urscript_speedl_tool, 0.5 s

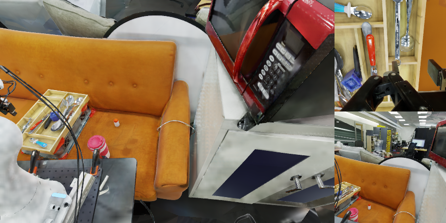R -858 764 571, 0 100 4, -99 -1 15, 47. Camera 1092, 0 80 61, 100 0 0

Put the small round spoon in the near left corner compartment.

speedl(in_tool([-0.049, -0.042, -0.079, -0.01, -0.19, 0.00]), a=5)
rq_move(0)
